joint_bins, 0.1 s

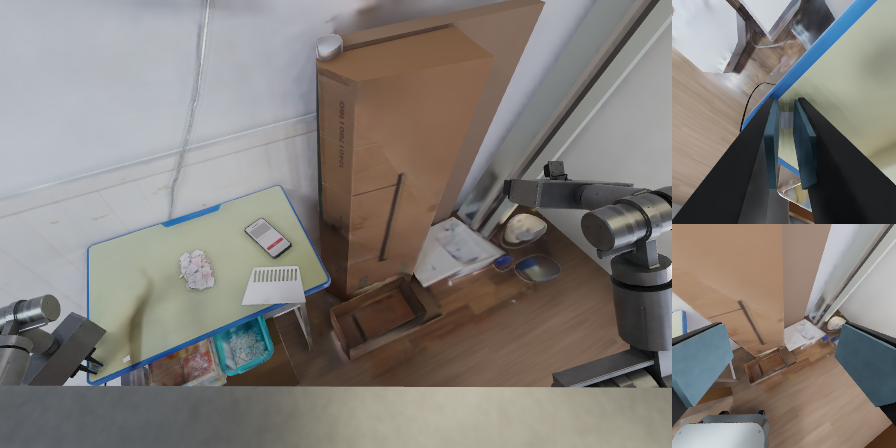R joints 129 -88 70 104 -1 -93 -159, 542 -399 374, 76 0 -65, -2 -100 -2, 82. L joints -93 -80 72 -75 -9 82 -50, 281 606 12, -1 0 -100, 94 -34 -1, 10. Torso joints 111. Base. Camera 73 0 851, 62 0 -79, 0 -100 0

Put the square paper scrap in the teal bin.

128 128 128 128 128 128 128 255 128 128 128 128 128 128 128 0 128 128 128 128
